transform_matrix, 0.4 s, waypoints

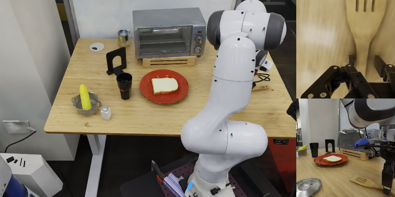R 349 -461 15, -2 1 -100, 97 -24 -2, 42. Camera -303 399 969, 61 -29 -73, -42 -91 0
matrix: 0.243 0.970 -0.015 0.349 0.970 -0.243 0.011 -0.461 0.007 -0.017 -1.000 0.015; gripper: 0.042

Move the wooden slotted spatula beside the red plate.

matrix: 0.243 0.970 -0.012 0.349 0.970 -0.243 0.001 -0.463 -0.002 -0.012 -1.000 0.013
